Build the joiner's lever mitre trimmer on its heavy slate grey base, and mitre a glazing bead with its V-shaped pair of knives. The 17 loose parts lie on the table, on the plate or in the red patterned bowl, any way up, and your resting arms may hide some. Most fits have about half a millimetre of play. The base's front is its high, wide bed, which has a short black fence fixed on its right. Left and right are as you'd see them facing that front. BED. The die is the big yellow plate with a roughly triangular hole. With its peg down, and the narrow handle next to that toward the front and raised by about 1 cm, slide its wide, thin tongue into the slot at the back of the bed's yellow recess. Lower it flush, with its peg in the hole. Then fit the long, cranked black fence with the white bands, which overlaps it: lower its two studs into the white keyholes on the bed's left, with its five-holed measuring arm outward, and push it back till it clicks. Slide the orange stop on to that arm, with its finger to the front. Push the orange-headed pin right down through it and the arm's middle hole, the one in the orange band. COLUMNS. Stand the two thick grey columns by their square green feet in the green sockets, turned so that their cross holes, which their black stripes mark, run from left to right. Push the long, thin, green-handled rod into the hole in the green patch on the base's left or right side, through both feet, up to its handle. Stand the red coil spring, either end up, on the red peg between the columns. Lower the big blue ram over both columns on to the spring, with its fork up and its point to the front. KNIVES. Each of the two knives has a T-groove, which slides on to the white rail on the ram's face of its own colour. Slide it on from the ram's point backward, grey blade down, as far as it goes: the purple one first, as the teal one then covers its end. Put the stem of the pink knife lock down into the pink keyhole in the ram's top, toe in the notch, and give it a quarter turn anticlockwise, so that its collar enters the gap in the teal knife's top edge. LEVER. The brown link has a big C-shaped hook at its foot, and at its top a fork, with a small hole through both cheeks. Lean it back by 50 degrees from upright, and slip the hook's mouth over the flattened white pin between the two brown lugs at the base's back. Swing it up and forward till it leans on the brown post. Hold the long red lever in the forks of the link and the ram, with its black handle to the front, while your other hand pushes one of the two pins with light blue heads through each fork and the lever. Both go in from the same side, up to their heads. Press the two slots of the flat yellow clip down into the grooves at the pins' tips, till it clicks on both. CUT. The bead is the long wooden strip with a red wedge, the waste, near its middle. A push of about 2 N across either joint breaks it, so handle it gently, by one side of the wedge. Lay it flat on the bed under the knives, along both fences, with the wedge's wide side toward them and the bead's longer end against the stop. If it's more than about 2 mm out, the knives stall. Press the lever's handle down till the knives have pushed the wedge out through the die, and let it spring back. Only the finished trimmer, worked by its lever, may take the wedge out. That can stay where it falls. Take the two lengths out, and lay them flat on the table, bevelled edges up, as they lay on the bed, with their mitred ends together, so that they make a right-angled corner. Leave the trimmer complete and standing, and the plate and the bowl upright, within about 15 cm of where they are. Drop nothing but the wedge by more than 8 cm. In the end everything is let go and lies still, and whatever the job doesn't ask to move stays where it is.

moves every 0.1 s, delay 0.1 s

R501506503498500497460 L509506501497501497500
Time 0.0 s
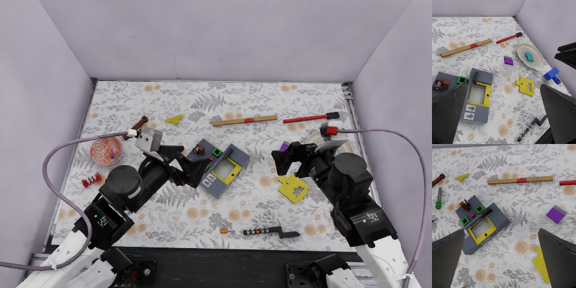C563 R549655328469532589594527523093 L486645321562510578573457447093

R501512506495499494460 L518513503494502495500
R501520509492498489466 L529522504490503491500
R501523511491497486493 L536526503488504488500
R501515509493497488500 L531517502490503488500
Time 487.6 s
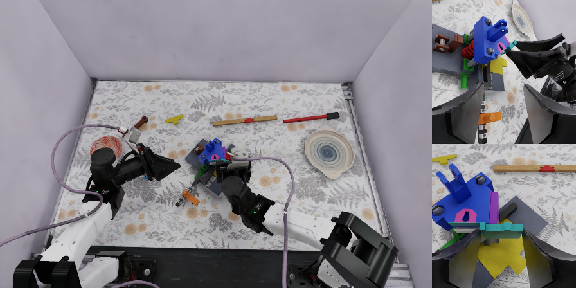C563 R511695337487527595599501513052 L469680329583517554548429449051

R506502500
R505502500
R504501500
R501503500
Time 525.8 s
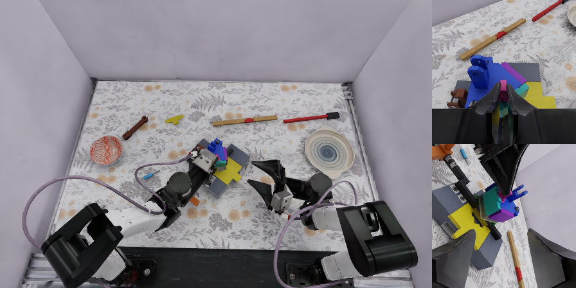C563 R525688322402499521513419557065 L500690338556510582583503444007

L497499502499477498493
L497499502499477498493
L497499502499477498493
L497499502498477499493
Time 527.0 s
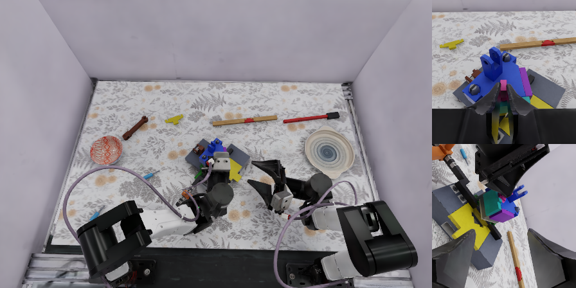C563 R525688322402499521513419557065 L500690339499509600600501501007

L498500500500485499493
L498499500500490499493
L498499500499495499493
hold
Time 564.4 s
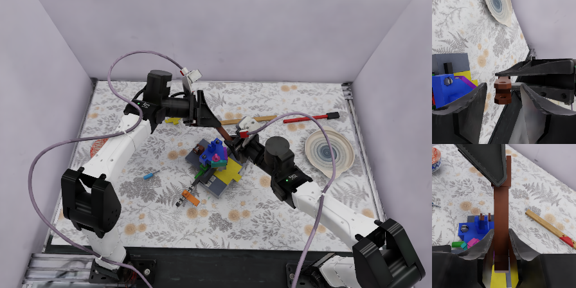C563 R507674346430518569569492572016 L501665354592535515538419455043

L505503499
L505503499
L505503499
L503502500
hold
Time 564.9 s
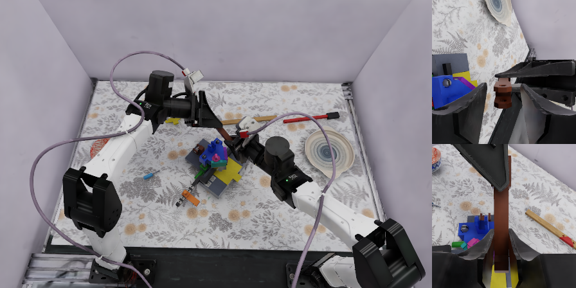C563 R507674346430518569569492572016 L503665353593535514538419455043

hold
hold
hold
L499499500500500500460
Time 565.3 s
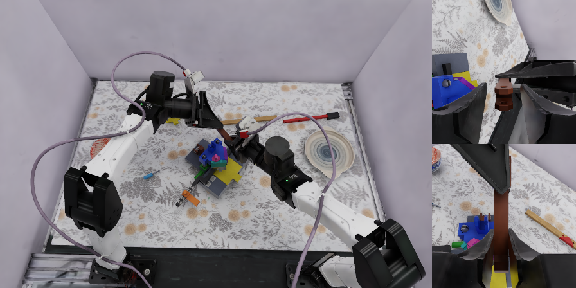C563 R507674346430518569569492572016 L503666353592535514538419455043

L499499500500500500460
L499499500500500500469
L499499500500500500483
L499499500500500500483
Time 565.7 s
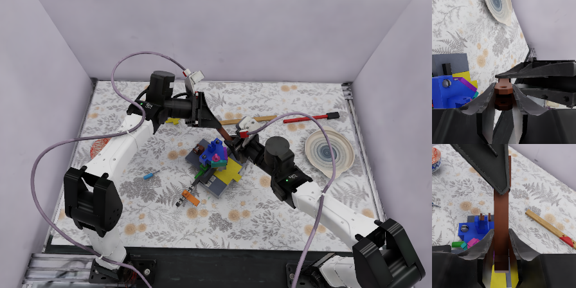C563 R507674346430518569569492572016 L503666353592535514538419455018

L500499500500500500483
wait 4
R500501499500500500516
R500501499500500500516
R500501499500500500515
hold
hold
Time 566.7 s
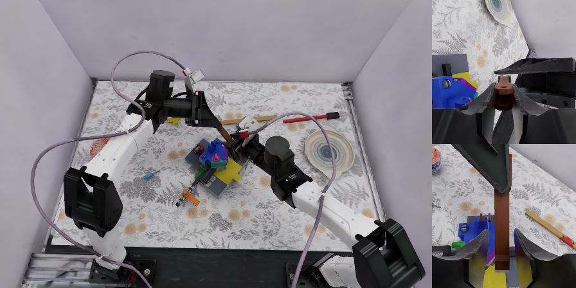C563 R507673346430518569569492572031 L503665354593535514538419455018

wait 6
R505499498
R509498496
R514497491
R519496487
R521495484
R523496485
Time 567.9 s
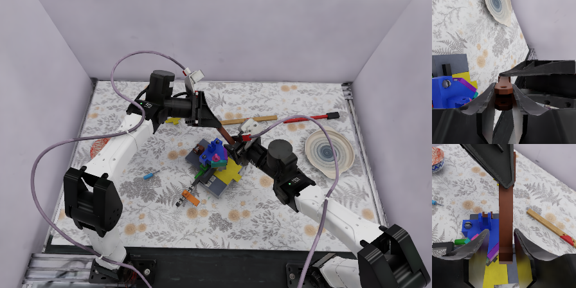C563 R509672343429516568568492573031 L503665354593535514538419455018

R520502488
R516508491496501499500
R511512495494501500500 L495495509498500501490
R509515499492501501500 L490488517496499502490
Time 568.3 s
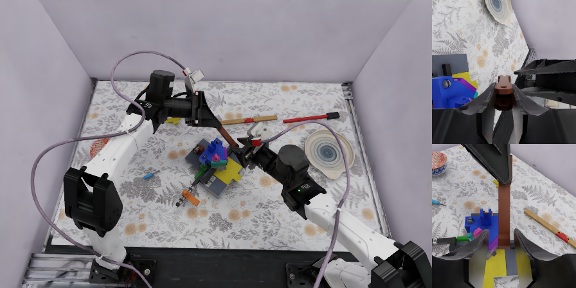C563 R513669340429514569568492573031 L503665354592535514538419455018

R507516502490501503500 L484483523495499503490
R505517504488500505500 L477481523495499504490
R503521507485500507500 L469486517493499505490
R501524510483500509500 L466493512491499505490
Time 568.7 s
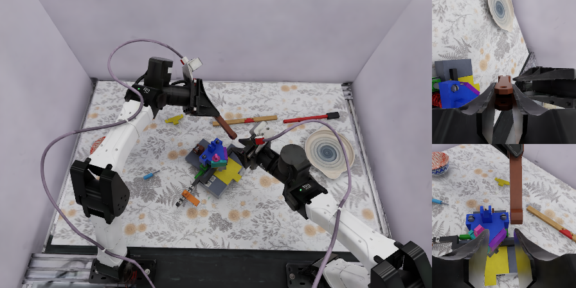C563 R514671340428515568568498573031 L500661362591538515541419458018

R500523512481500512500 L461505507490500505490
R500520514481500515500 L458512504490501504490
R500516514481500517500 L459518503492501503490
R500513515481500518500 L462520502494502502490
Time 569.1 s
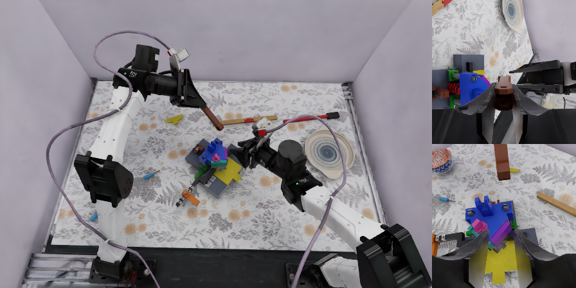C563 R514680343427521565568517571031 L489662370588544516547419465018

R500509513482499518500 L468520500497502500490
R500506513483499517500 L473518502500503499490
R501504513485499517500 L475519503503503498490
R501502513485500516500 L476522505504503498490
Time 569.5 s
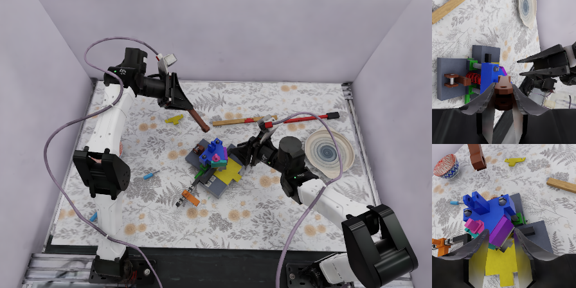C563 R515687346425522562565540565031 L479669373586548516551420469018

R502503512486500515500 L476530505504502498490
R503503511486500514500 L476531507506502497490
R503502510488499513500 L478530507508502497490
R504501510490499511500 L480522507511502497490
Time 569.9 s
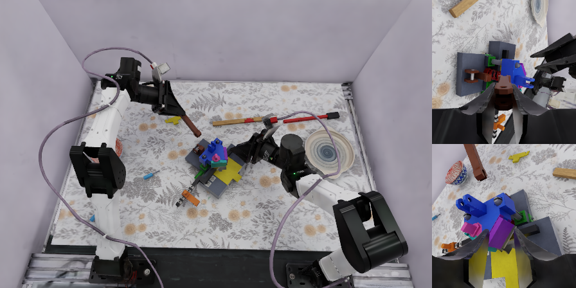C563 R515690348422521560559556557031 L472682374585550515552420471018

R504500509492499509500 L484515506513503497490
R503499508493500508500 L486510504513503497490
R503498508494500507500 L489503502513503497490
R503499507495500506500 L490500500512502496490
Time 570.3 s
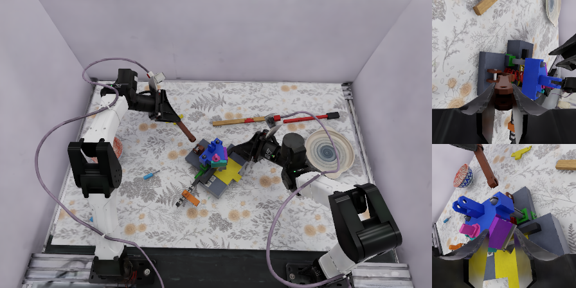C563 R516692349421520558554566552031 L467693375585550517553421468018

R504498507496500504500 L492495499511502496490
R504497507498500503500 L494490499511502496490
R504496507 L500482499512502497490
R503497507 L504479497511503497490
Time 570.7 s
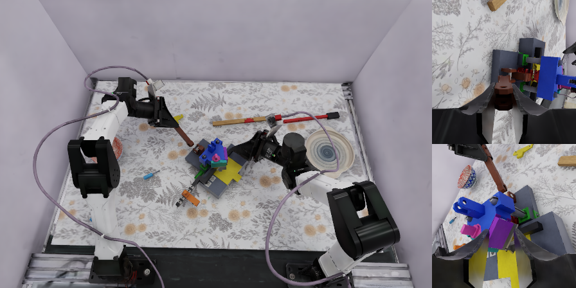C563 R516693349420519557552569550031 L464701375585549518553422467018

R503497507 L505476496510503497490
R504498507 L507477497509503497490
R503498506 L508479495508502497490
R502500503 L508481494507502497490
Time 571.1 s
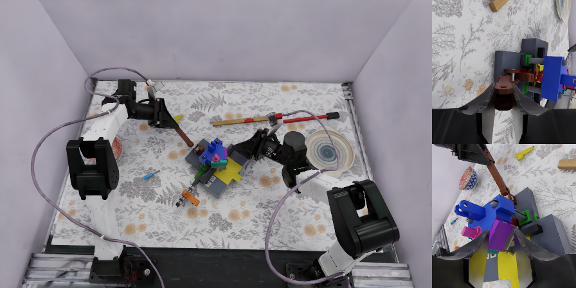C563 R516692350420518557551570550031 L464702375585549520553423464018

L509480494506502497490
L509477497506502497490
L508476497505502497490
L507475497505502497490
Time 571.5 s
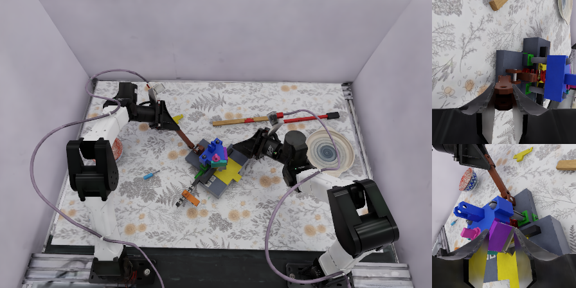C563 R517692351420518557551570550031 L465704374585548521552423463018

L506475496504502497490
L505476496504502497490
L505476496504502497490
L505477496504502497490
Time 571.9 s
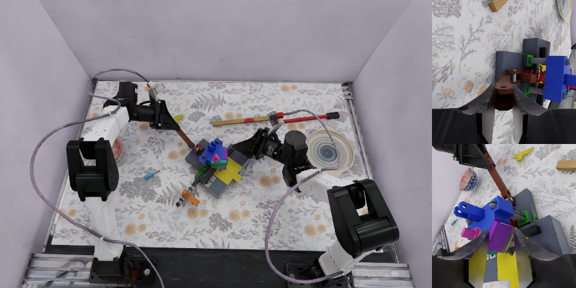C563 R517692351420518557551570550031 L465702374585548521552424462018

L505484496502502497490
L503494497
L502503498
L500507499
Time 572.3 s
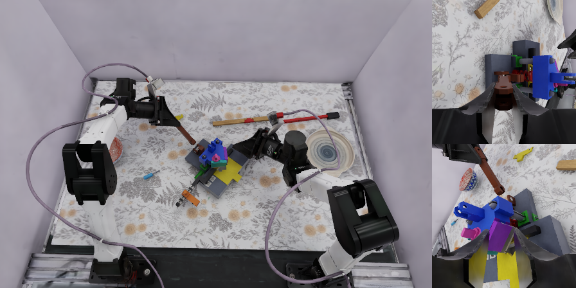C563 R517692351420518557551570550031 L467696373587545522549424457018

L499507499
L499507500
L499507500
L499507500
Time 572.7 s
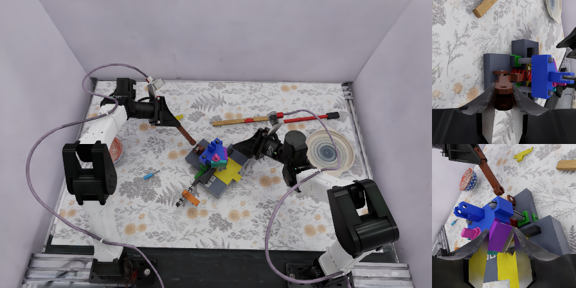C563 R517692351420518557551570550031 L467696373587544521549424458018

L499506501
L499506501
L499506501
L499504501
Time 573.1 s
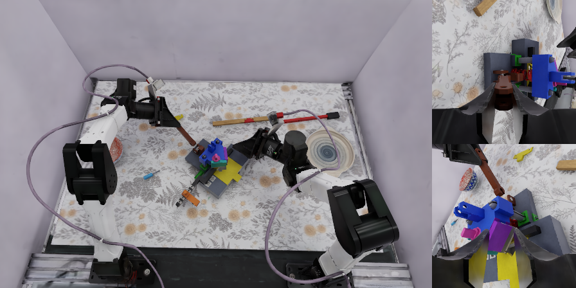C563 R517692351420518557551570550031 L467697373587545521549423459018

hold
hold
hold
hold
hold
hold
L500500501
L500501501
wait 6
L500501500
L501502500
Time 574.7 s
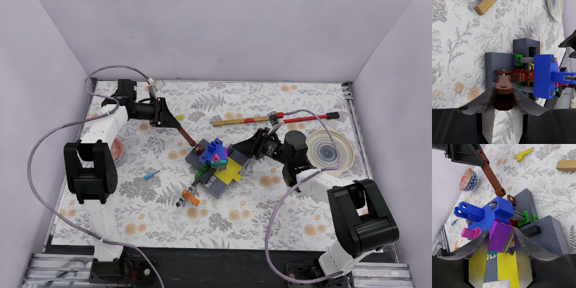C563 R517692351420518557551570550031 L467698373587545520549423459018

L501503499
L501503498
L502503497
L502503497
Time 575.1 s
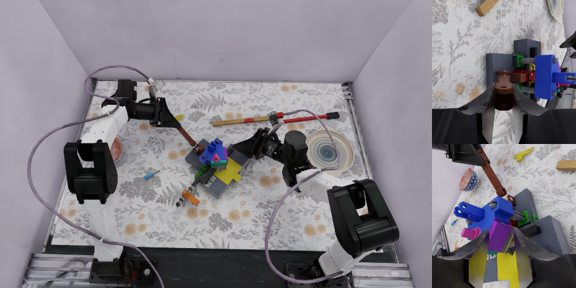C563 R517692351420518557551570550031 L467698373587545521549423458018

L503502497
L503501497
L503501497
L504500497
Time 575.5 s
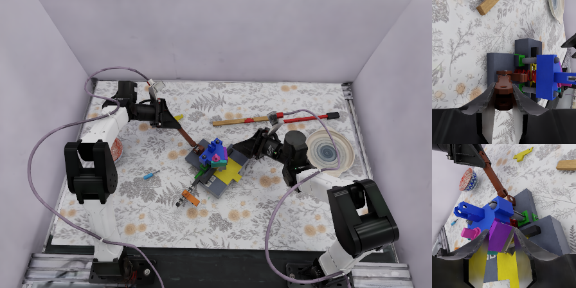C563 R517692351420518557551570550031 L467699373587545521549423459018

L504500497
L504499497
L504499497
L504499496
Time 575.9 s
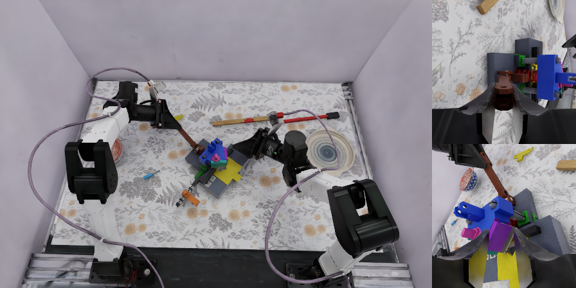C563 R517692351420518557551570550031 L467700373587545521549423459018

L504498496
L503497497
L502496498
L503496497
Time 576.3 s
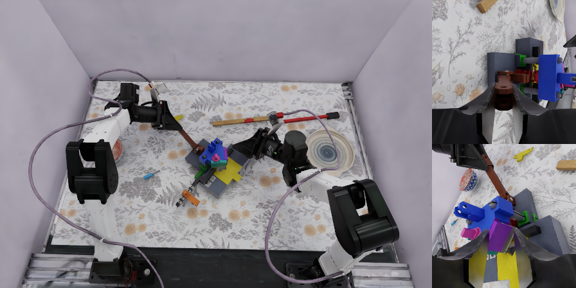C563 R517692351420518557551570550031 L468701372587544520549423459018

L503496497
L503496497
L503495497
L503495497
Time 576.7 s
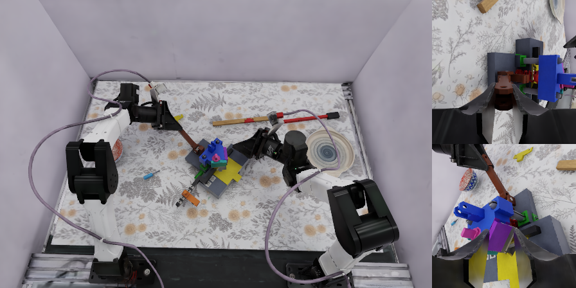C563 R517692351420518557551570550031 L468701372587544521549422460018

L503495497
L503495497
L503495497
L503496497
L503496497
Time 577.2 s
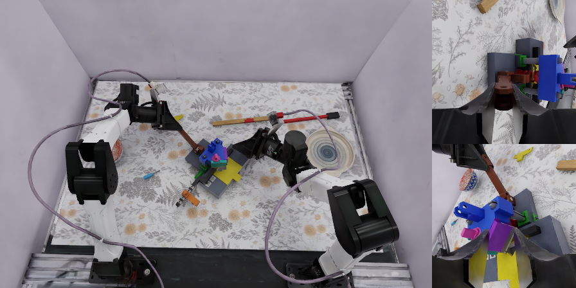C563 R517692351420518557551570550031 L468701372587545521549423459018

L502496498
L502497498
L502497498
L501497498
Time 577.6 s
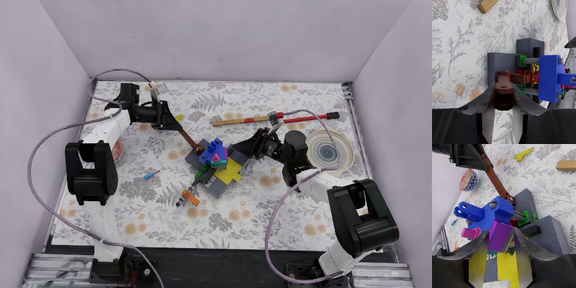C563 R517692351420518557551570550031 L468701372586546521550424459018

L501497498
L501498498
L501498498
hold
L497499501
L496499502
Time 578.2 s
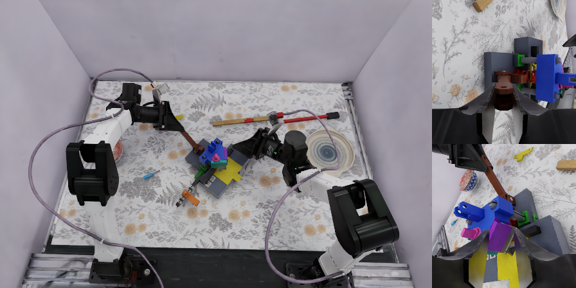C563 R517692351420518557551570550031 L470700371587546520550424459018

L496499502
L496499502
L498499501
L498499501
L498499501
L498499501
L499500500
L500501500
L501502499
L502504499
L503505498
L504505498
L505506497
L505506497
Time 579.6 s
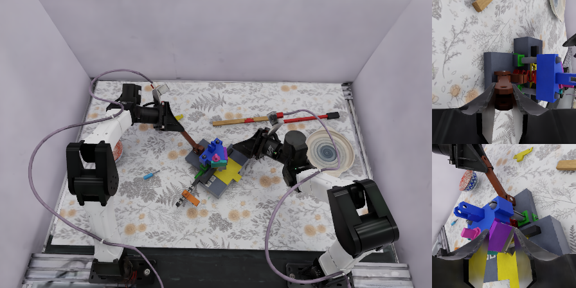C563 R517692351420518557551570550031 L470701371587545520549423459018

L506506497
L505506497
L505506497
L504506497500499502490
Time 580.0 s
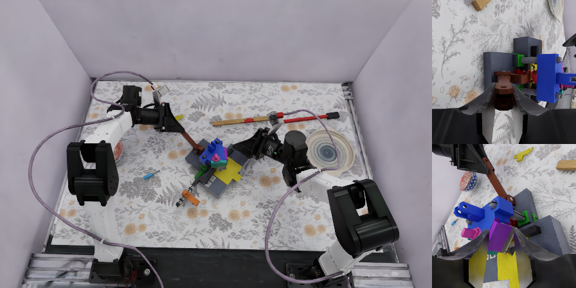C563 R517692351420518557551570550031 L470702370588544520548422459018

L504506497
L505506496
L505505496
L505505497
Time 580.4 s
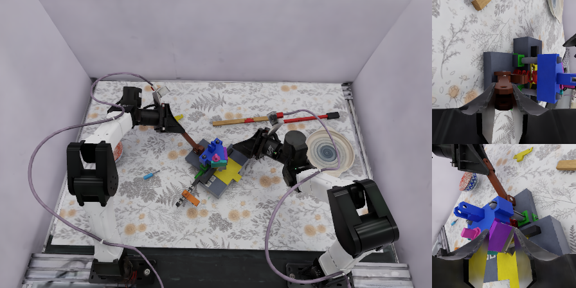C563 R517692351420518557551570550031 L470702370588543520548422460018

L505505497
L505505497
L505505497
L504505497499500503490
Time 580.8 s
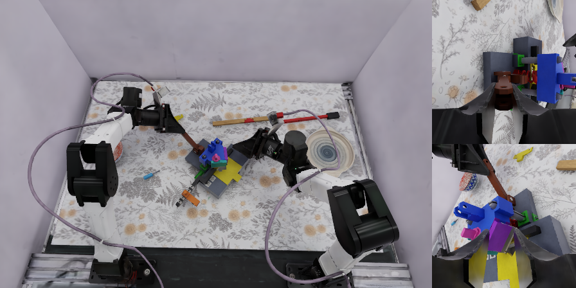C563 R517692351420518557551570550031 L471702370588543520548422459018

L502503499
L501503499
L501503499
L500503499
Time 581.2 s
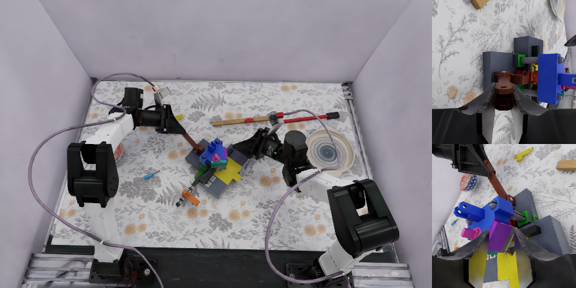C563 R517692351420518557551570550031 L471703369587544521549423459018

L500503500
L500503500
L500503500
L500503501
L500503500
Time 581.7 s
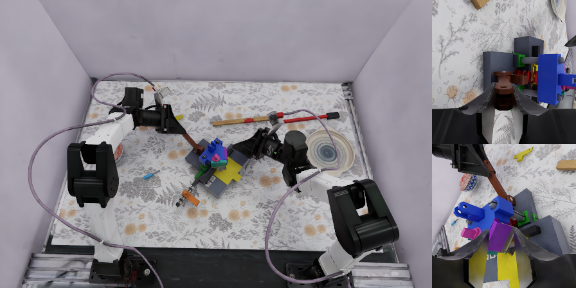C563 R517692351420518557551570550031 L471703369587545521549423459018

L500502500
L500503500
L500502500
L500502500
L500502500
L500502500
L500502500
L500502500
L500502500
L500502500
L500500500501500501490
L501497500503500503490
L502495499505500506490
L504493498508500509490
L506491496511500513490
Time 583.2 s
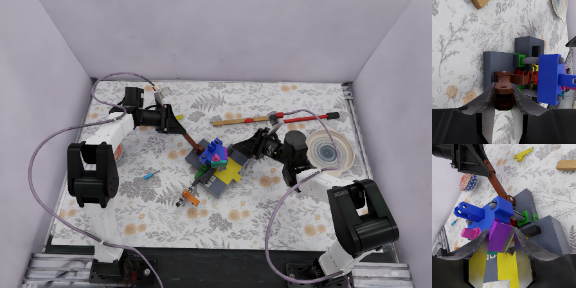C563 R517692351420518557551570550031 L471702369586546521551424459018

L508489494513500516490
L510489492516500519490
L511488491518500521490
L512489490519500522490
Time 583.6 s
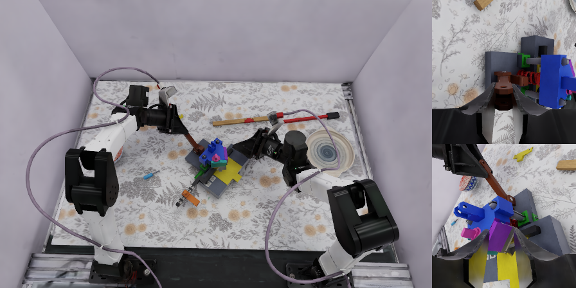C563 R517692351420518557551570550031 L474700368578556527562438452018

L513490490519500522490
L513492490518500521490
L512493490518500521490
L512495490517500521490
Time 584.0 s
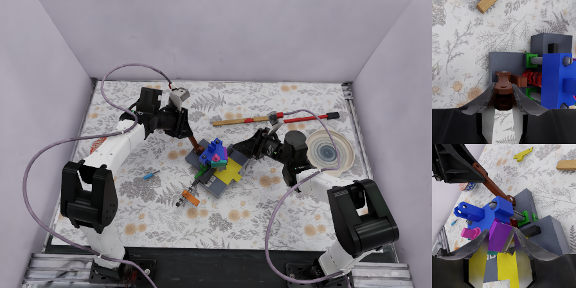C563 R517692351420518557551570550031 L478696364565566538572463441018

L512496490517499520490
L508498493513499514490
L506499494511498512490
L505500495510498510490
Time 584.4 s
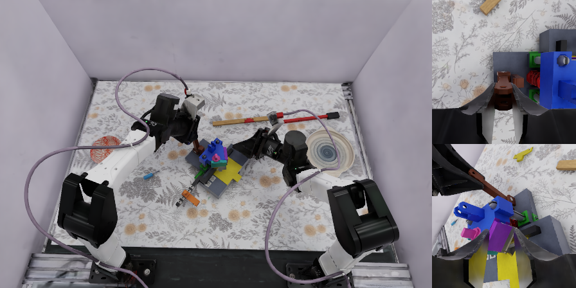C563 R517692351420518557551570550031 L482695361551571548576488437018

L504500496509499509490
L504500496509499509490
L504500497508499508490
L502500498507499506490
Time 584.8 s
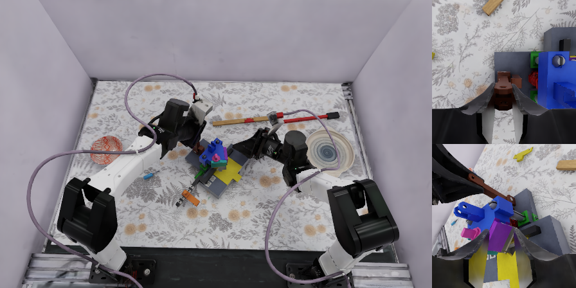C563 R517692351420518557551570550031 L484695359544572554577501436018

L501501498506499505490
L501501498506499504490
L501501498506499504490
L500500499505499503490
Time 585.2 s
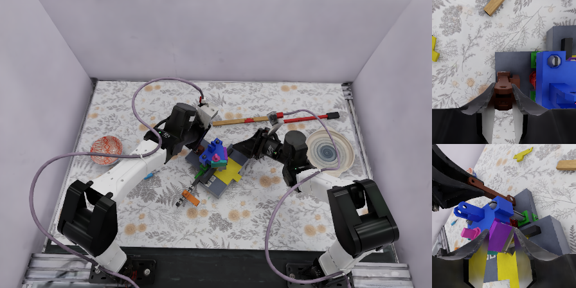C563 R517692351420518557551570550031 L486695358539572558576509436018

L499500500504499502490
L498500501
L497500501
L497500501
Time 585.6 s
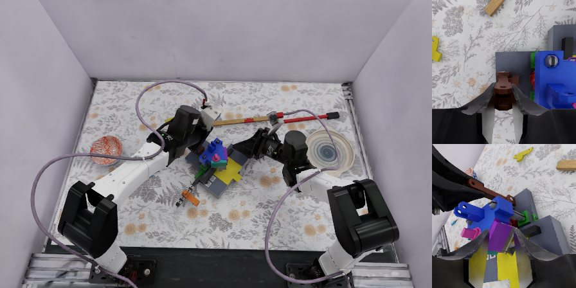C563 R517692351420518557551570550031 L486695358537571559576513436018

L497500501
L497500501
L498500502
L498500502
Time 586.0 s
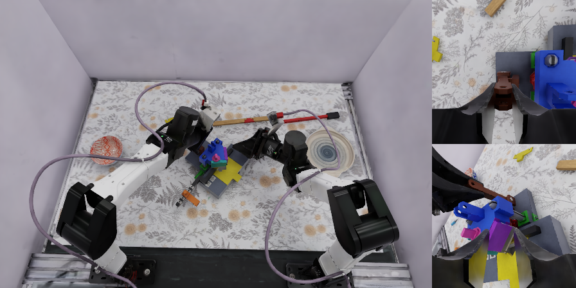C563 R517692351420518557551570550031 L486695357538570560576513437018

L498500502
L499500502
L499500502
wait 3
L499499501500500500517
L499497501500500500517
L500497501500500500516
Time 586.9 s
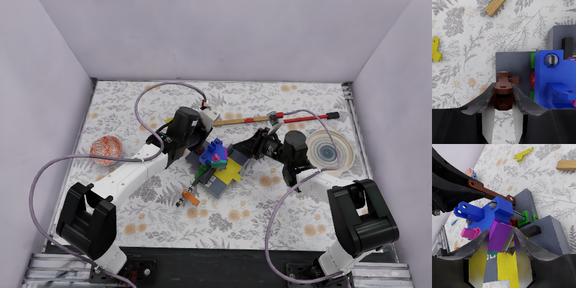C563 R517692351420518557551570550031 L486695357538571560576513437025

L501495502
L502494503
L501494504
L501494504
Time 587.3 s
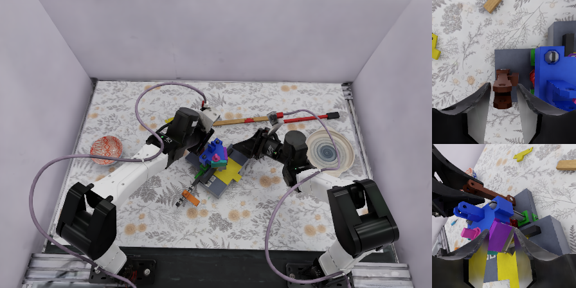C563 R517692351420518557551570550031 L486696357537571559576513436034

L501494504
L502494504
L502494503
L502494503
L502494503
L502494503
L501496502
L501498501
hold
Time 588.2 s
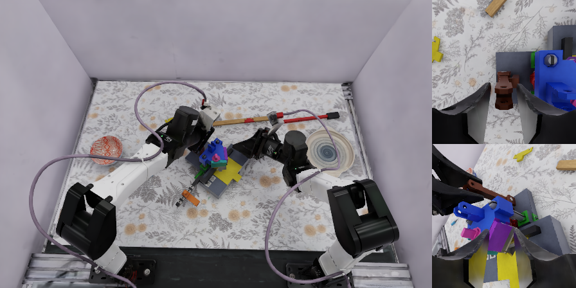C563 R517692351420518557551570550031 L486695357538570560576513437034

hold
R505505498499499496500 L497497498
R509511495498498492500 L493493496500499500500
R513515495498497488500 L492489492
R516514496500495486500 L491485488
